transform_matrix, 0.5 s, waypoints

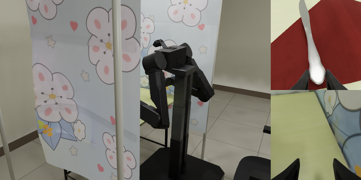R 267 -321 95, 85 -18 -50, -21 -98 0, 49. L 297 263 73, 78 -12 -62, -17 -98 -2, 25. Camera -757 1456 795, 55 -76 -34, -81 -59 0
right matrix: 0.485 -0.207 0.850 0.267 -0.100 -0.978 -0.181 -0.321 0.869 0.003 -0.495 0.095; gripper: 0.049
left matrix: 0.603 -0.173 0.778 0.297 -0.123 -0.985 -0.124 0.263 0.788 -0.021 -0.615 0.073; gripper: 0.025

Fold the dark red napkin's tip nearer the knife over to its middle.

right matrix: 0.485 -0.207 0.850 0.267 -0.100 -0.978 -0.182 -0.321 0.869 0.004 -0.495 0.095; gripper: 0.050
left matrix: 0.593 -0.187 0.783 0.305 -0.106 -0.982 -0.155 0.197 0.798 0.009 -0.602 0.075; gripper: 0.000
